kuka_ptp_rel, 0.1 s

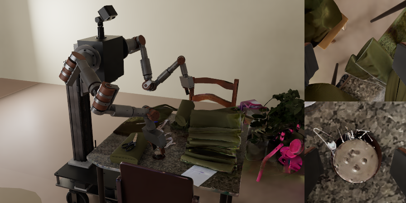R joints -32 43 8 -90 71 54 -5, 458 -298 49, 16 29 -94, 86 -50 0, 66. L joints -114 -107 74 -118 24 119 -27, 463 450 154, 27 1 -96, 63 -76 17, 72. Camera 940 -1742 900, -32 88 -34, 94 34 0

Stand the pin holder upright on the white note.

R: PTP_REL {A1 -0.15, A2 0.09, A3 -0.02, A4 0.18, A5 -0.08, A6 -0.15, A7 -0.04}
R: GRIP(65.6)
